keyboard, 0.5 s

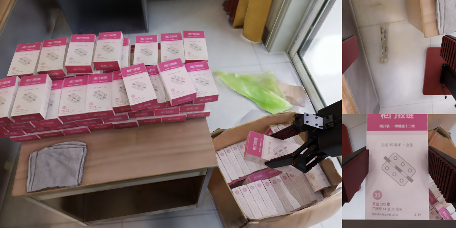R 220 515 226, -47 88 10, 32 7 94, 60. L -465 393 178, 1 100 1, 100 -1 -6, 86. Camera 1075, -2 84 54, 100 3 0

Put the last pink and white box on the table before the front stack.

R> a134 r5 w23 k1 q6 j5 x5
